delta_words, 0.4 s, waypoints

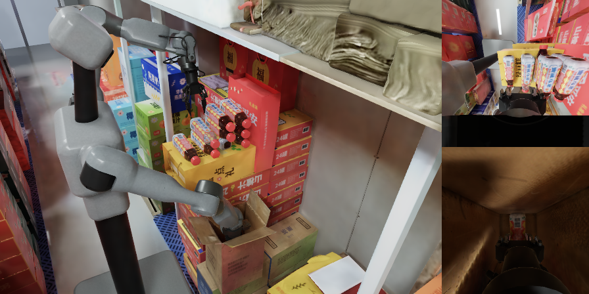R 76 1340 1022, 10 99 8, 44 3 -90, 56. L -103 641 1230, 14 93 -33, 86 5 51, 66. Camera 1428, 0 55 83, 100 0 0

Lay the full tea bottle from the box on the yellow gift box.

R right 6 up 11 away 1 tipaway 0 close 20 L right 0 tipaway 1 open 1
